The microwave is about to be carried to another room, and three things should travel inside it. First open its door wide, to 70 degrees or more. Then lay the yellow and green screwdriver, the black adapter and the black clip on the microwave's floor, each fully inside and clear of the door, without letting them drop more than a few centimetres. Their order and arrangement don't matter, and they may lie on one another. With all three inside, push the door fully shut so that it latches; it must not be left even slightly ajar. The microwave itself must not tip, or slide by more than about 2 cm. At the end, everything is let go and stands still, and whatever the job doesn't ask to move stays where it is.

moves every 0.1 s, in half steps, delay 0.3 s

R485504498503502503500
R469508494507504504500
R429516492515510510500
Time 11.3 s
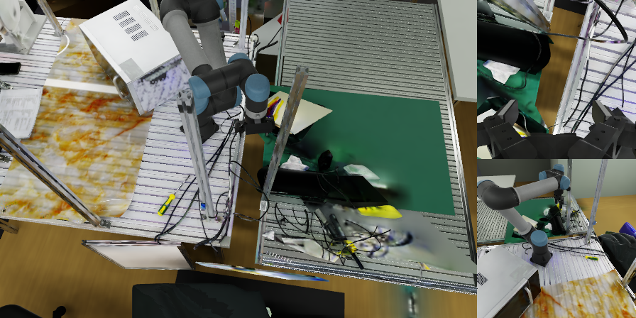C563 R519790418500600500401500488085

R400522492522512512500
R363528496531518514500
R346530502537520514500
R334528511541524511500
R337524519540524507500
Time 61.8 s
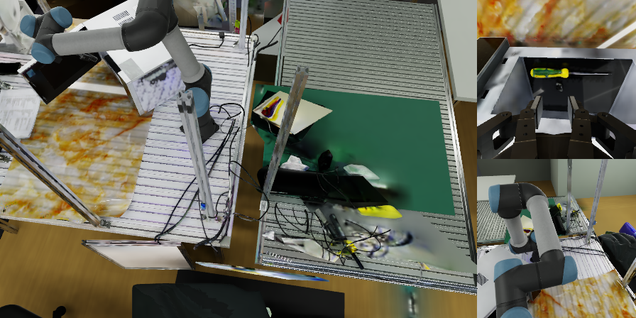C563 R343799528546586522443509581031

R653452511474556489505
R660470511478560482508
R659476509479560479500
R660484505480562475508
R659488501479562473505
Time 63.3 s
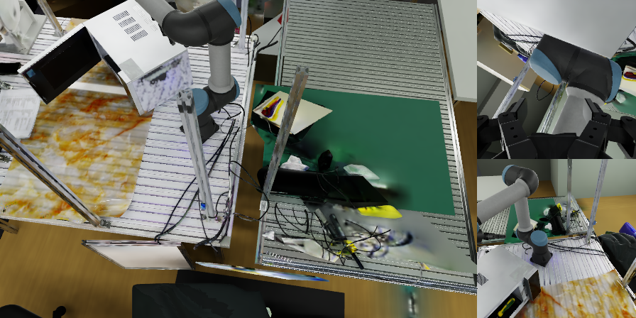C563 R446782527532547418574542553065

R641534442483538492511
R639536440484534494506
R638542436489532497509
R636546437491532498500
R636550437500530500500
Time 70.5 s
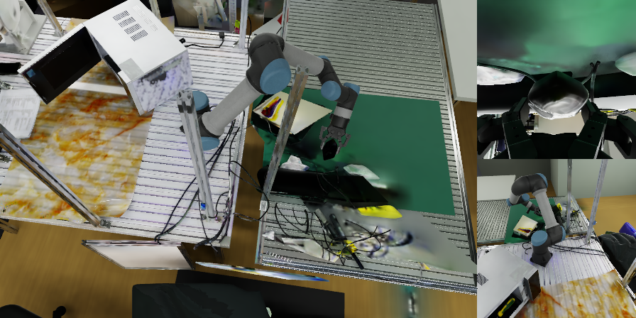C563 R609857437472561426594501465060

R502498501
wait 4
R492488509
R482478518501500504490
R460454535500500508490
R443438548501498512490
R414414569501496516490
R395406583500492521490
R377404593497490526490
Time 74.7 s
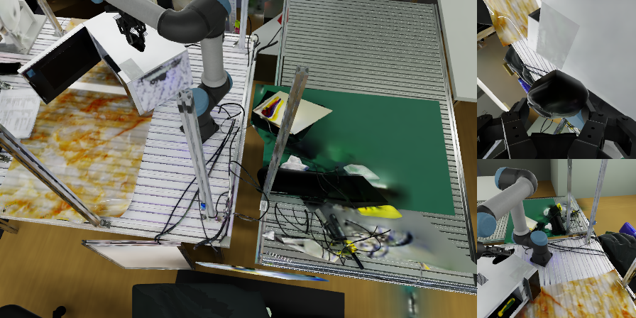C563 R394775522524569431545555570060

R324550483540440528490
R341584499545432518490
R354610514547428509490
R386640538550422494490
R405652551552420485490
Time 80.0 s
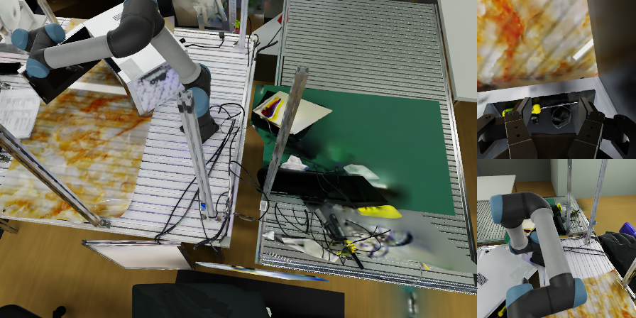C563 R317813529532589533450486586049

R433406522478588546483
R422420540475588543475
R413434551473588541485
R401488567479570533491
R398532572485550525500
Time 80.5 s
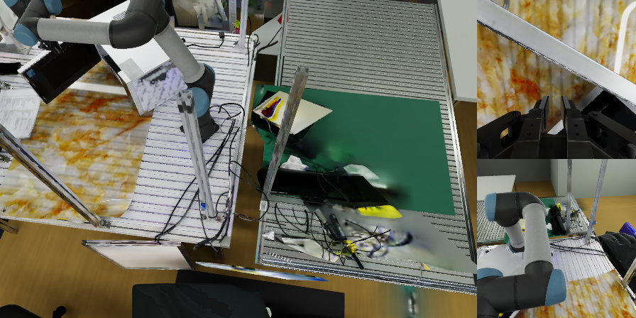C563 R301792532506600505522494597014

R429574550494522514500
R466584525496510507500
R494570502
R499550498
R501522496
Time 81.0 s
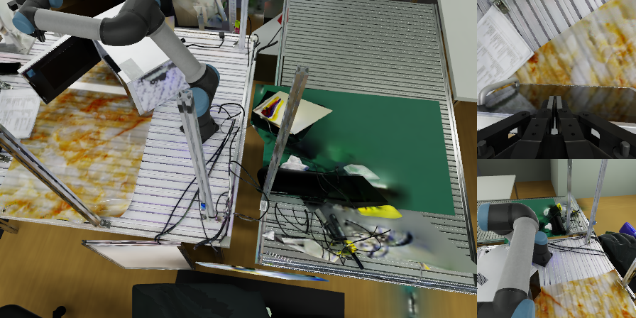C563 R282795545485599494560514579002

R501508496
R499496496
R499496496
R499496496
R499496496
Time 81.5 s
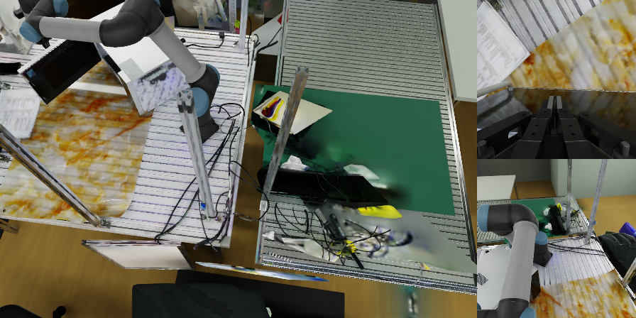C563 R282804545484599493560515578002

R499496498
R499496498
R499496498
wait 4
R507500489500496500498
R517502480502494499498
R536504458504482499498
R546506443506474498498
R555504434506460498498
R555504434508456498498
R563502438508452498498
R566502441507452496498
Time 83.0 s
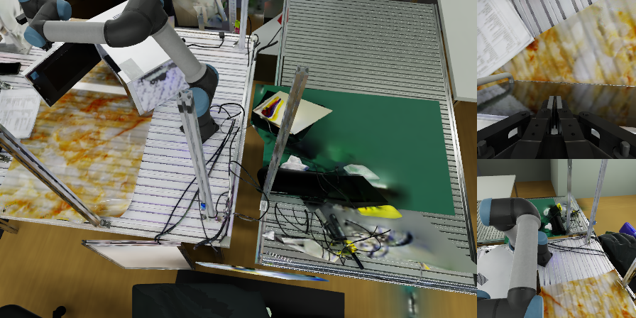C563 R289805537486599493550513585002

R573502449507452496498
R574502455507454496498
R580504462508456498498
R582504466508456498498
R586504473507456496498
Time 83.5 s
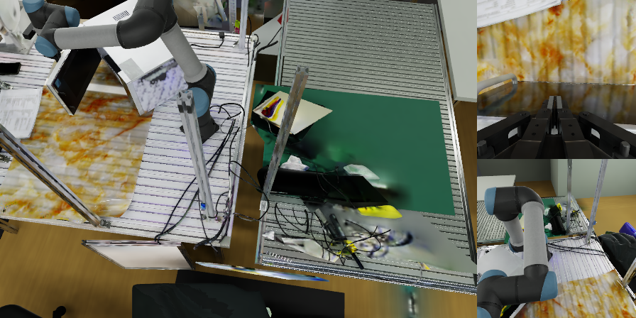C563 R304805524491599494516507598002

R586502479505458496498
R588502487505458496498
R589504490505460496498
R589504499505460496498
R588504503505460496498
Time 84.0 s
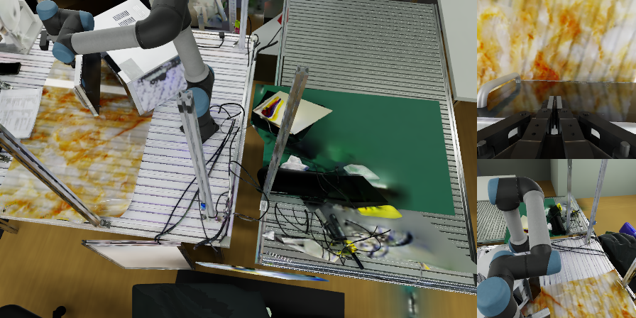C563 R323805517495600496481503598002

R579504512503464497498
R570504517503468495498
R554504522503476495498
R545504520503480497498
R535506521502486499498
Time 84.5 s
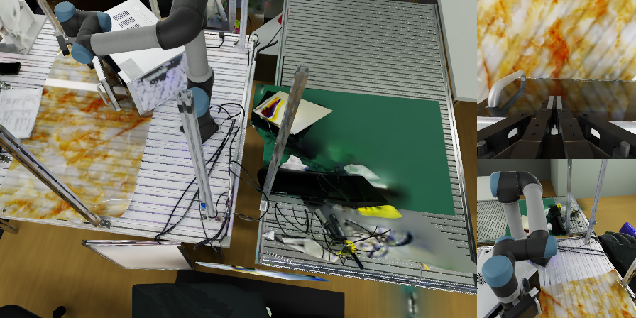C563 R341805517497600498452500588002

R530506518501488498498
R523504516501490498498
R521504515501492498498
R519504515501494498498
R519504513501494498498
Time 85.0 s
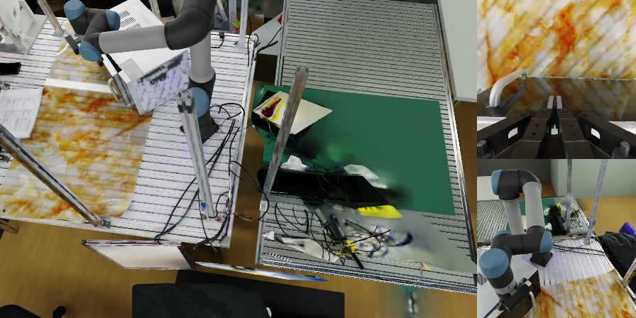C563 R350805520499600499440500580002

R514504511
R508504506
R504504505
R504504505
R504504505
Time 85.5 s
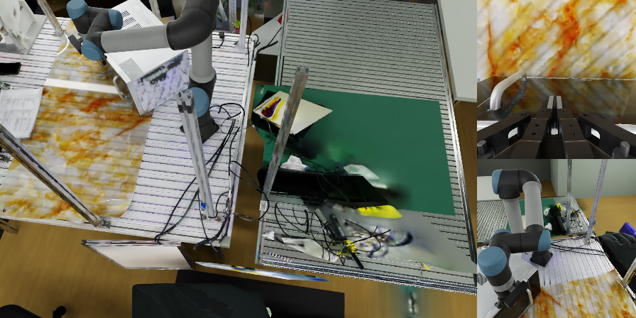C563 R352805522500600500436500577002

R504504505
R503504503
R502504501
hold
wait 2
R492494494
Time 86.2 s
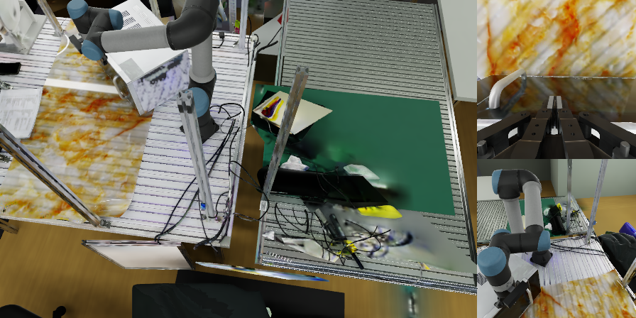C563 R353805522500600500436500577002

R485486486
R477458471503500497518
R476436461506500492518
R479416456509500489540
R485412456509500489540
R491422463510500491540
R493434469508500491540
R493456477505500494540
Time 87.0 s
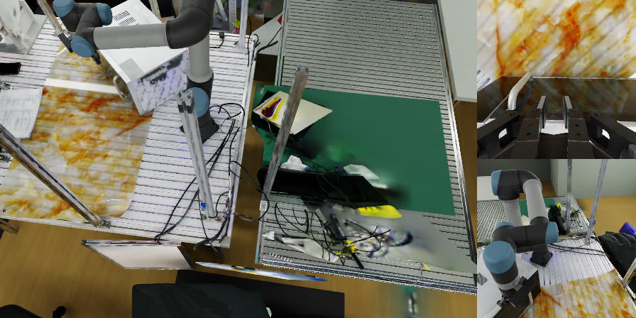C563 R349793515505600504437500577024

R494464481503500495534
R497482488501500498522
R496490495502498499511
R497500497
R497500497
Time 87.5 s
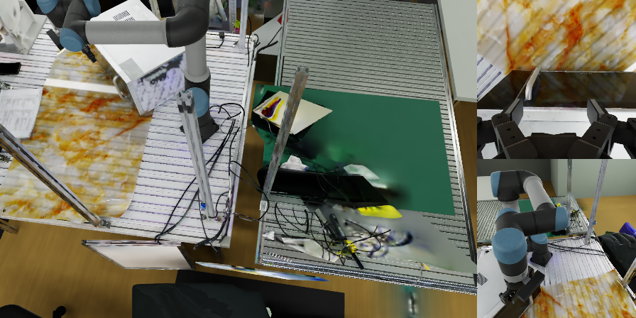C563 R348781510511599508437500578079

R499498496
R499498496
hold
hold
hold
hold
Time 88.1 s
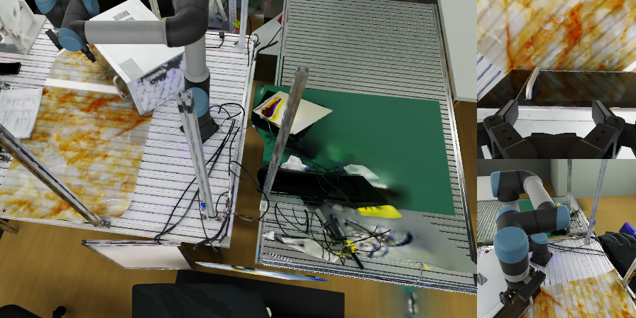C563 R348781510511599509436500577085

hold
hold
hold
hold
hold
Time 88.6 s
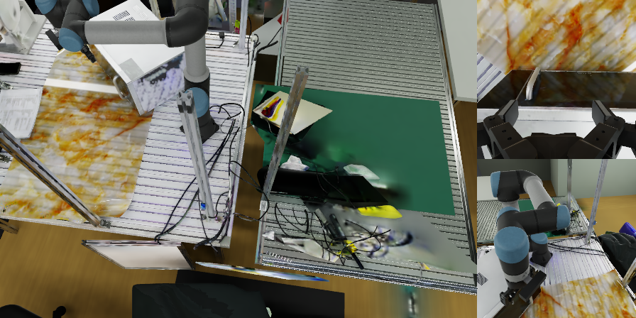C563 R348781510511599509436500577085

hold
hold
hold
hold
hold
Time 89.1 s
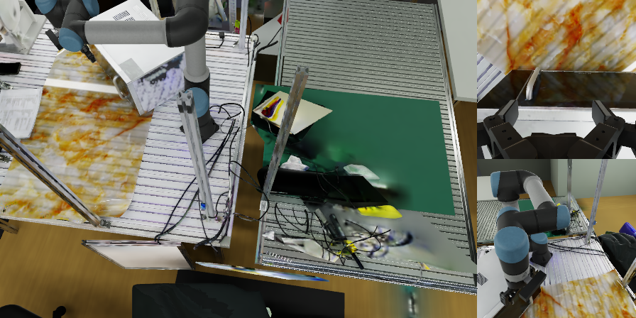C563 R348781510511599509436500577085

done
